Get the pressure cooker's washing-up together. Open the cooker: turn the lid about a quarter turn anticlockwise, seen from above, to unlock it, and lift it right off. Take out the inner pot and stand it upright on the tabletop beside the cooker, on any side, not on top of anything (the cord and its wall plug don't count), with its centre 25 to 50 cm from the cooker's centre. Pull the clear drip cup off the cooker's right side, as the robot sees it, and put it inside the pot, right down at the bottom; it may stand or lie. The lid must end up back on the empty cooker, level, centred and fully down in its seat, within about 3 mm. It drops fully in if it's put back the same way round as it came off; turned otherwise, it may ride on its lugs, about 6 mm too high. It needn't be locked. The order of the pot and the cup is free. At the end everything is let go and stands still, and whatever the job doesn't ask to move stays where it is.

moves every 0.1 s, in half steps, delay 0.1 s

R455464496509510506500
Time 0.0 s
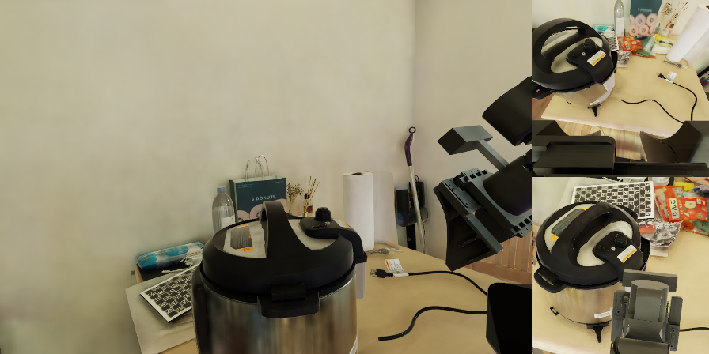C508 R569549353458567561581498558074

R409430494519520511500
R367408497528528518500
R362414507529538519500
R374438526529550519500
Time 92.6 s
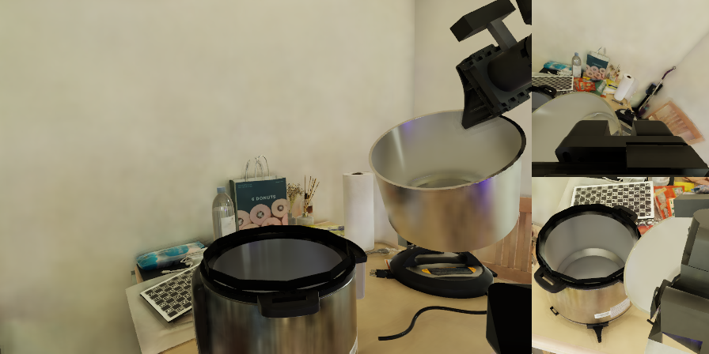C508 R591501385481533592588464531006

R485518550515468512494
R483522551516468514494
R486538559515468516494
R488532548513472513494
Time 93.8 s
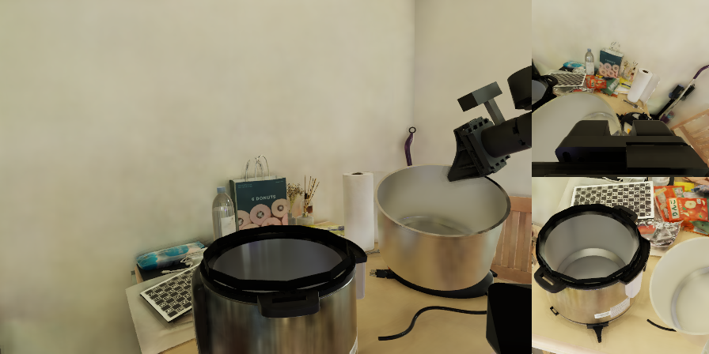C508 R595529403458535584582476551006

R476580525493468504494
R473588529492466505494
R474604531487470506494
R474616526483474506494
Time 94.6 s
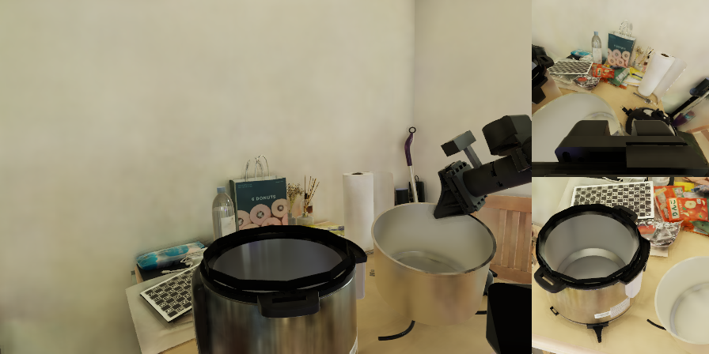C508 R593551413449543575576482562006

R484590520480480513494
R491572520481482515494
R496550524485484517494
R495544518485484517494
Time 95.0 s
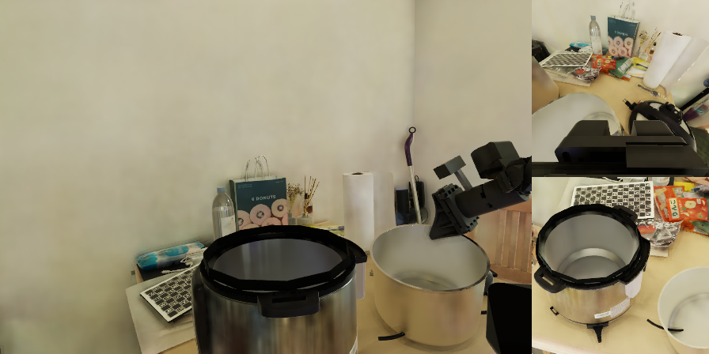C508 R594564418447548570576489564006

R493554512482484516494
R489554498481484515494
R487562491480484513494
R487566487480484510494
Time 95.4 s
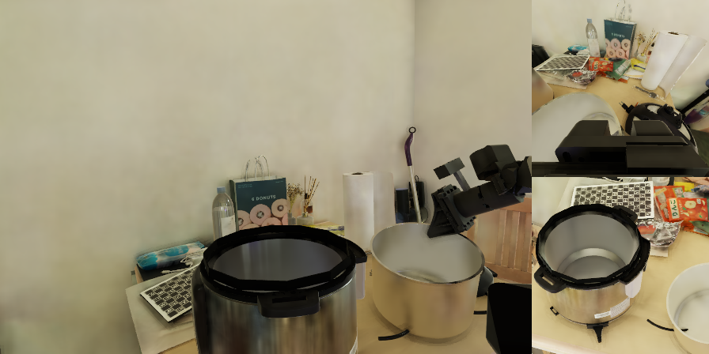C508 R596565423446546570576492565006

R488570489479486508494
R491570487479486508494
R492572484478486507494
R492574484478486507494
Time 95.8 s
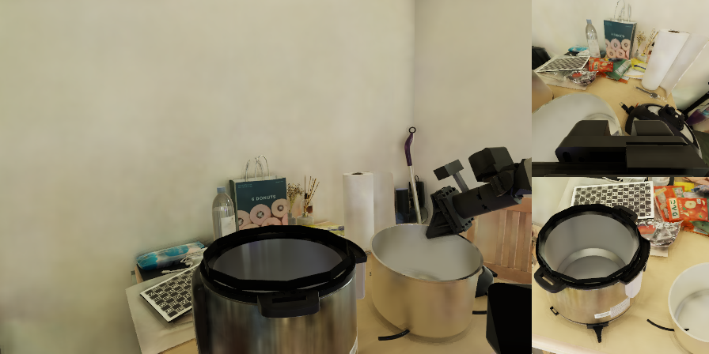C508 R596566425444546569576493565006

R492576484478486507494
R494578483477486505494
R494580483477486505494
R493576478479488504494
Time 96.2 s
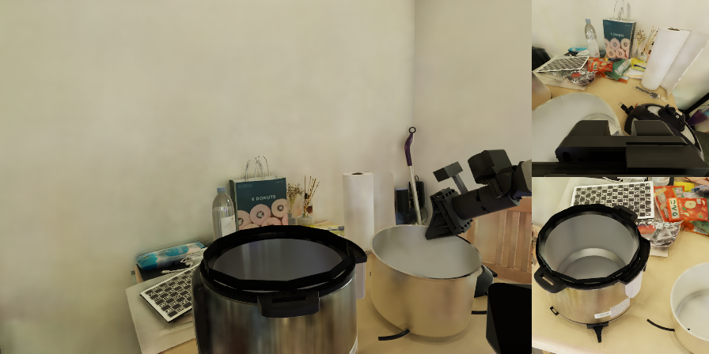C508 R597568427444546569575494565006

R491574475479488504494
R489570471479486504494
R489570471479486504494
R489570471479486504494
R489570471479486504494
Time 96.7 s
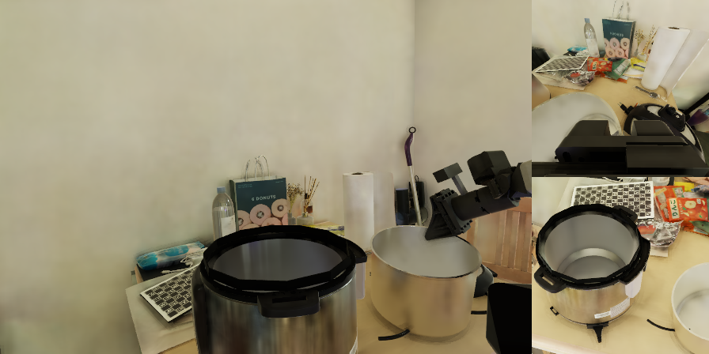C508 R597568427443546569575495566006

R489568471479488504494
R489566471481490503494
R493562471479492501494
R492552472483494499494
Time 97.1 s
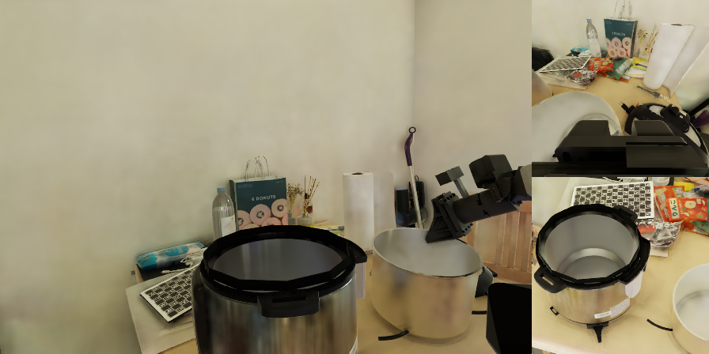C508 R597571427440545566573498568007

R494544473483496499494
R498536478487498499493
R498530482489500498493
R500524486490502499493
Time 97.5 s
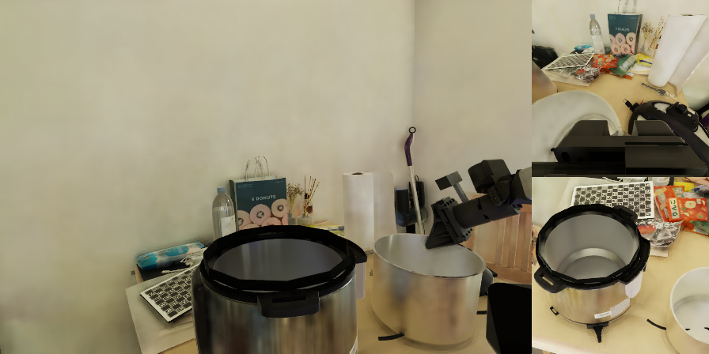C508 R596574425438547563571500570007

R501520490492502498493
R501520490492502498493
R501520490492502498493
R501520490492502498493
R502520492492502498493
R502518492493504500493
R504514495494504499493
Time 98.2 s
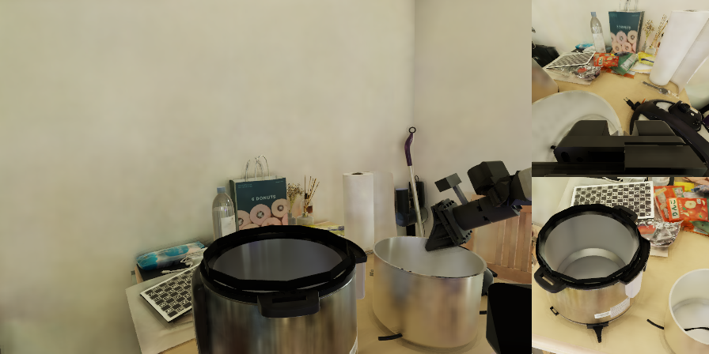C508 R596575425438548562571501570008

R507512496494504499493
R507512496494504499493
R507512496494504499493
R507512496494504499493
R507512496494504499493
R507512496494504499493
R507512496494504499493
R507512496494504499493
R507512496494504499493
R507494493494504499530
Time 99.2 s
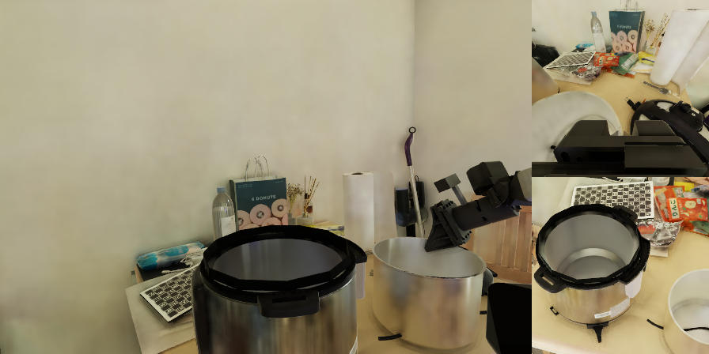C508 R595575425438548562571501570008

R508476490494504499530
R507474493496504500525
R509450513509504499500
R507436529519504500500
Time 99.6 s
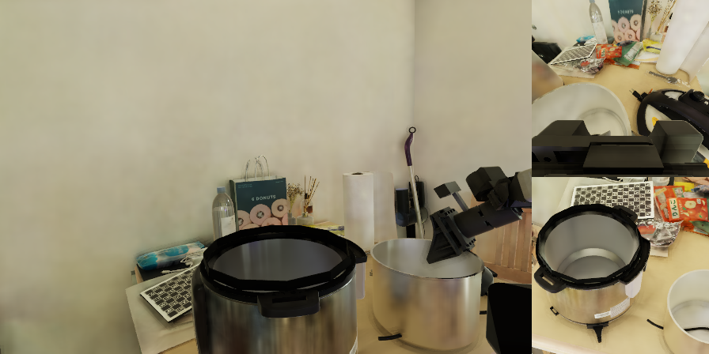C508 R595580419438556555571510570036

R508428535523504499500
R508428538523504499500
R508428538523504499500
R508426538523504499500
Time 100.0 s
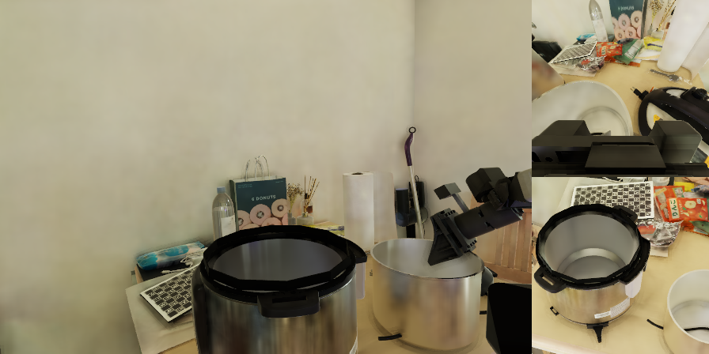C508 R595580418438556555571510570036

R508426538524504501500
R508426538524504501500
R507430536524504501500
R506438532522504500500
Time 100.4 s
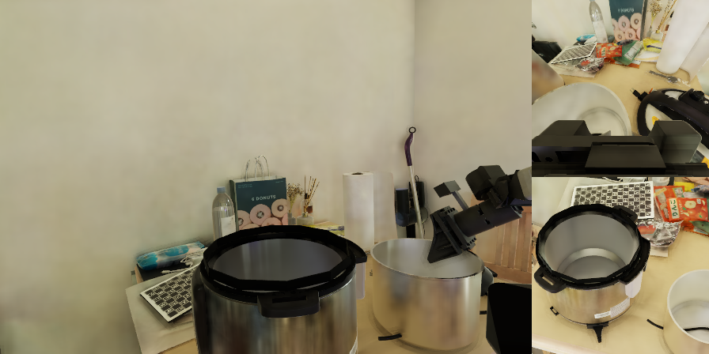C508 R595578420438555556571508570036

R505452523517504501500
R504464514512502500500
R503472508509502499500
R502480503
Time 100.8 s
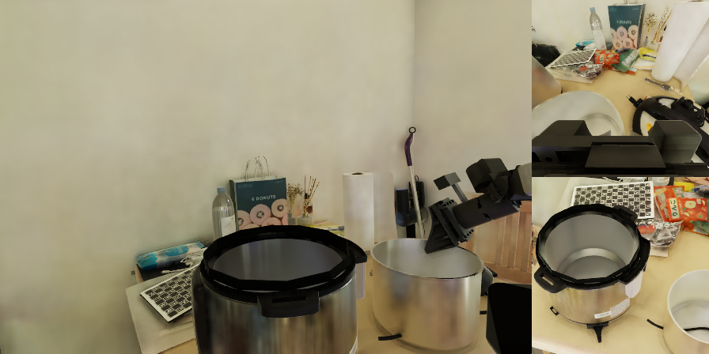C508 R596573423439551560572503570036

R501488502
hold
R501506497
R501510497
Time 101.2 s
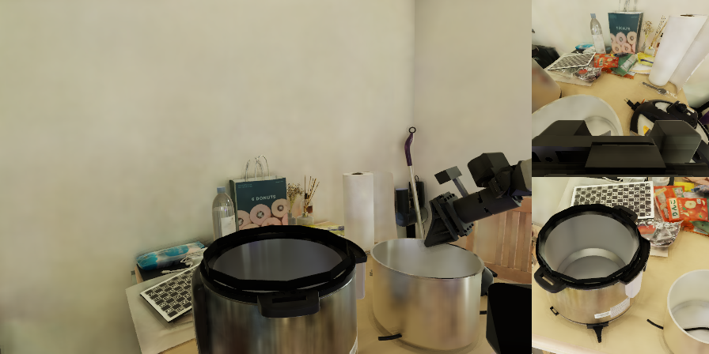C508 R596570424439550562572501569036

R501510497
R500508496
R500508496
R500508496
R501508497
R501508497
R500508496
R514488481496500500508
R528468466496500500508
R533446462
R534428464
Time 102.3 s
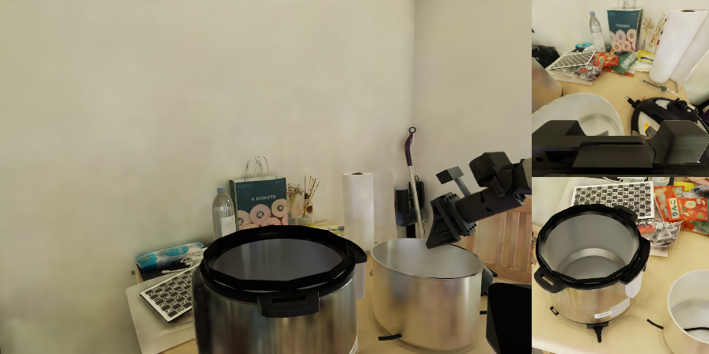C508 R598569422440551561573503569045

R515418476505484504529
R497416488507468507530
R475432495509452511517
R459466495507442515500
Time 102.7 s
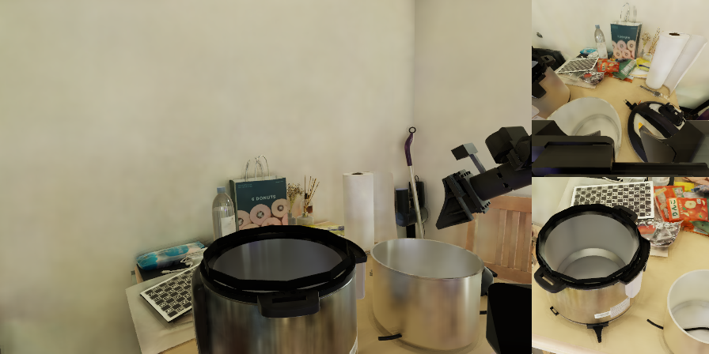C508 R601553420436547561569499572075

R420522468497440518500
R386554440491442523500
R359552412492444524500
R334526404500442526500
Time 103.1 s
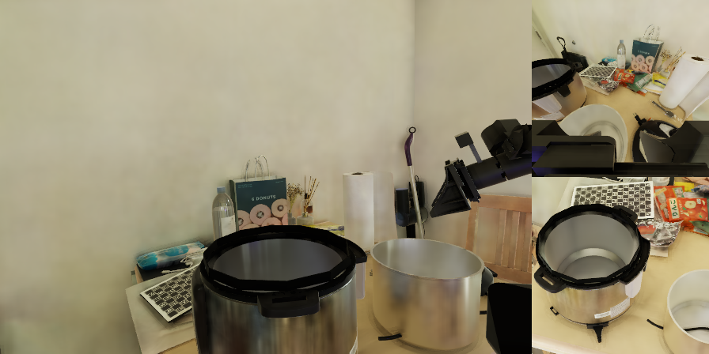C508 R592552417420540545550502587074

R346486404513448525500
R371454414524456523500
R400456410523464518500
R414470406520470516500
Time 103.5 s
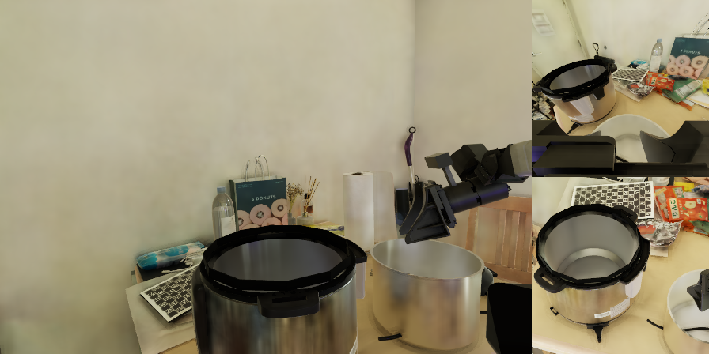C508 R568557400408533522526509596074

R426494403511472514500
R429510403509470513500
R440516424508472512500
R451518441508474512500
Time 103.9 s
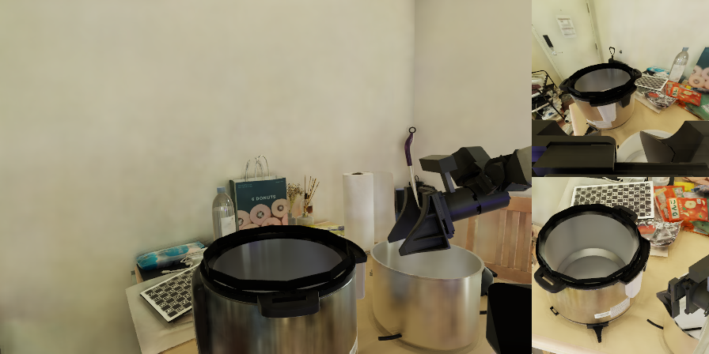C508 R557557385404528510512506599074

R460526471508482509500
R464536488510488508500
R473526496509492506500
R480520498506494506500
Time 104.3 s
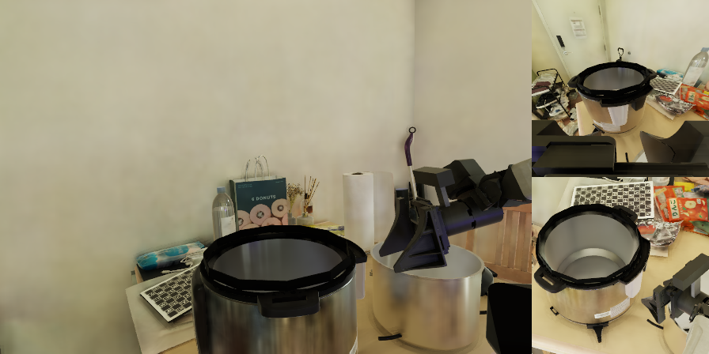C508 R552561379403525503505504600074

R488512500502496503500
R493514500
R493518497
R492518495
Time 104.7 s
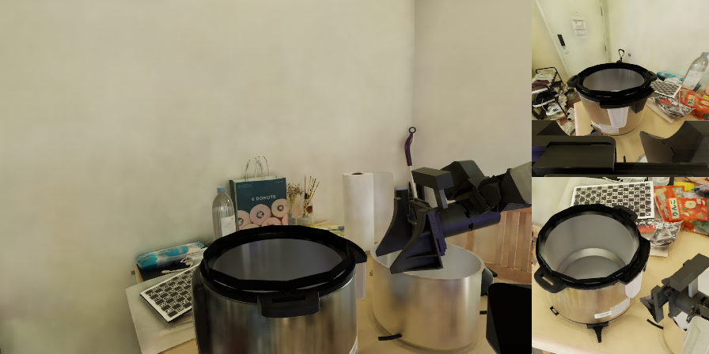C508 R551561380403524504504501600074

R494518494
R494518494
R497512495
R499504498
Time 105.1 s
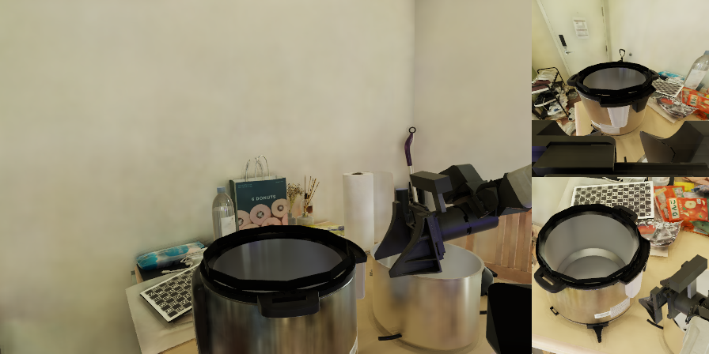C508 R550563379403524502503503600074

hold
hold
hold
R481502500501496502500
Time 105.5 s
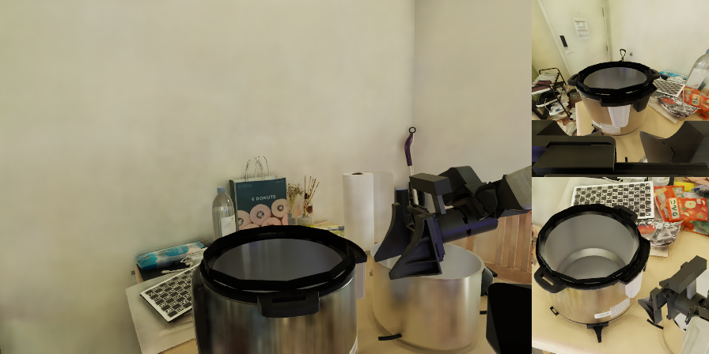C508 R550563379403523502502503600074

R464508499
R464508499501494502500
R463506502501494502500
R469504508
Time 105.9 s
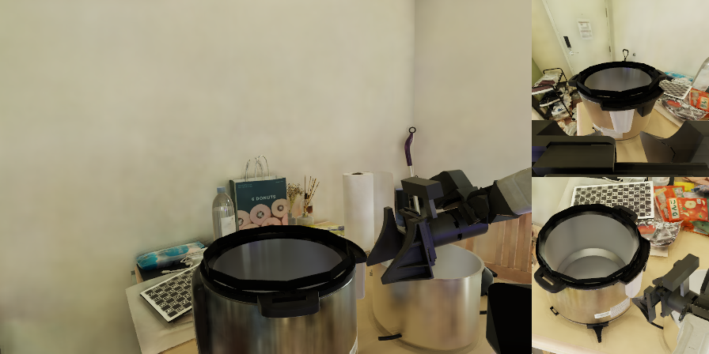C508 R545565378403523498499504600074

R474498512504498502500
R474490512507498503500
R475486513507500503500
R477484517507500503500
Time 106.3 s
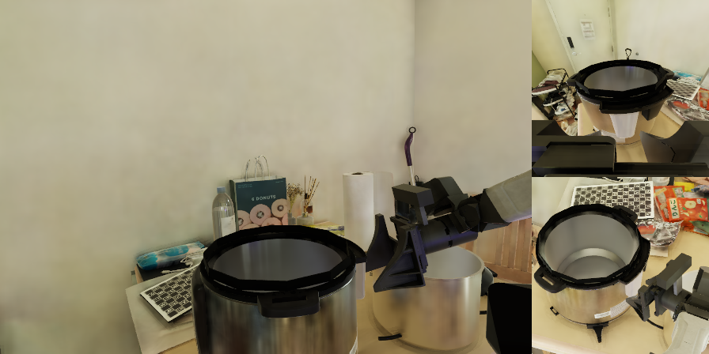C508 R541568377403522495496506600074

R480484517506500501500
R482486516506502501500
R482488516
R483490514504502500500
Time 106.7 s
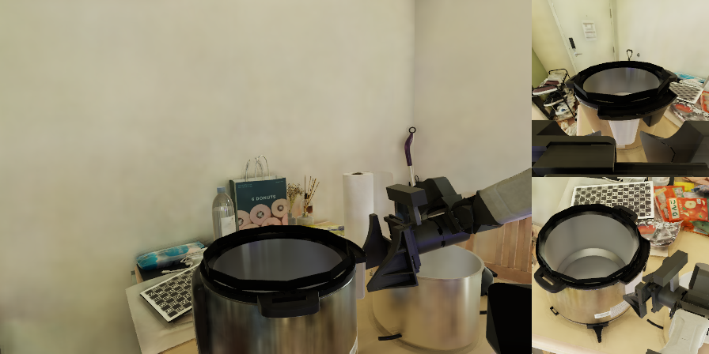C508 R539567377402521494495505600074

R486492516
R492492517506504498500
R497490518506504498500
R499488517506504498500
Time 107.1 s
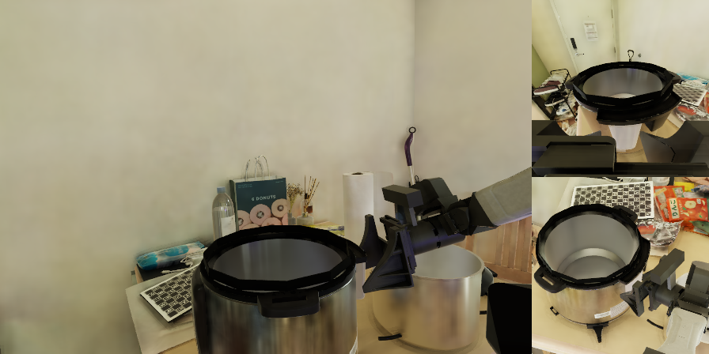C508 R537567376402521492493505600074

R499488517506504498500
R499490517504504500500
R500494514
R501500509
R502502503
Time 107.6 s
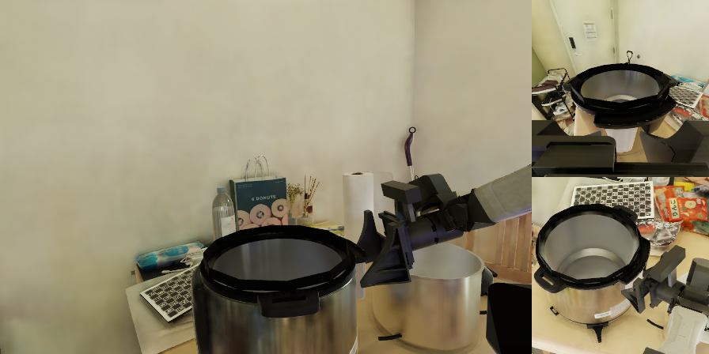C508 R536566378402521494494503600074

R501502502
hold
hold
R502500499500500500460
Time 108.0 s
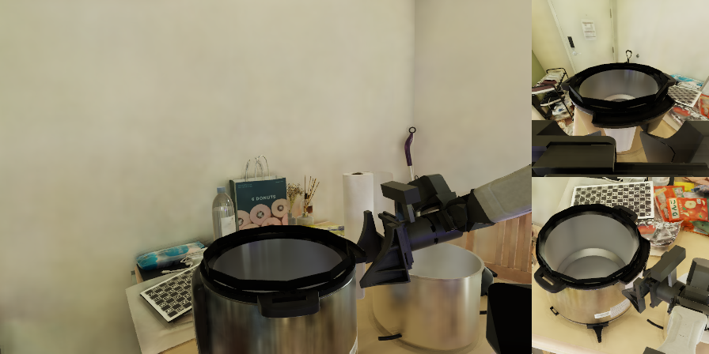C508 R536566379402521495495503600074

R502500499500500500460
R502500499500500500460
R501500502500502500460
R501500502502502499460
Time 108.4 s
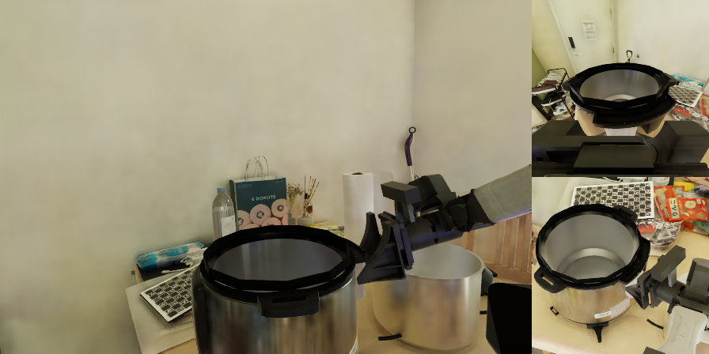C508 R536566378402521494495503600045

R501500502502502499460
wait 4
R511500502
R523498502
R529498501
R534498502
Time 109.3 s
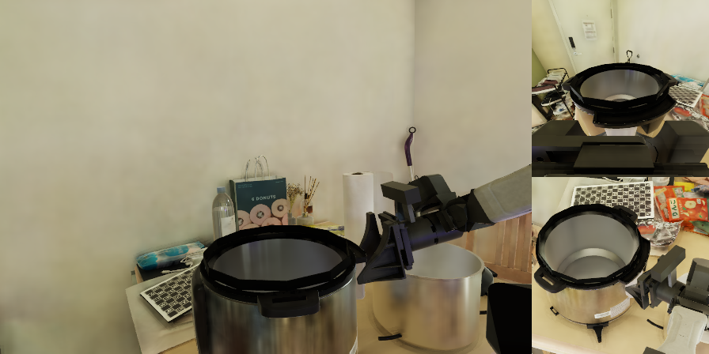C508 R536566378402521494494502600045

R539500501
R536498501
R539498501494502499490
R530494495
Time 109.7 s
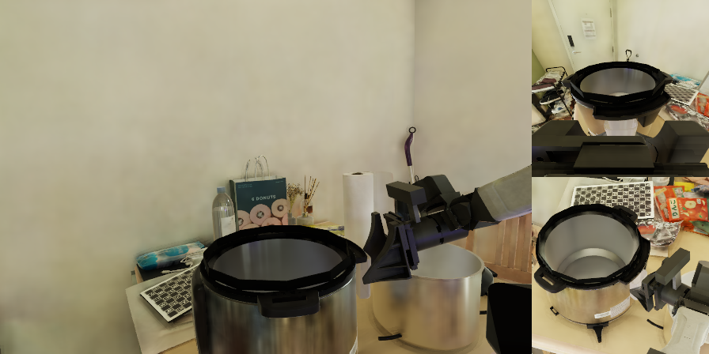C508 R540567380403522496496502600045

R521490489
R516486485499494503490
R512482485500494504490
R507480486500494504490
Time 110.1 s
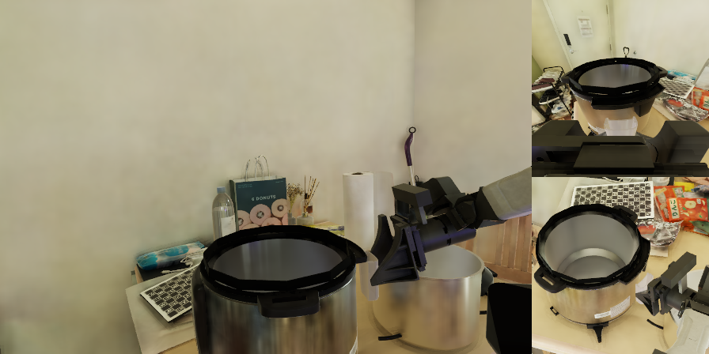C508 R544569381403524497498504600045

R503478486502492506490
R503478486502492506490
R503476486502494506490
R501476487502494506490
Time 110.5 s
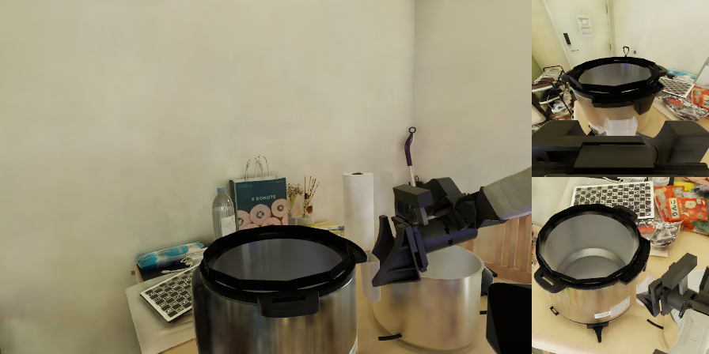C508 R544569380403524497498504600045

R501476487502494506490
R501480490500494504490
R500488493
R500496496
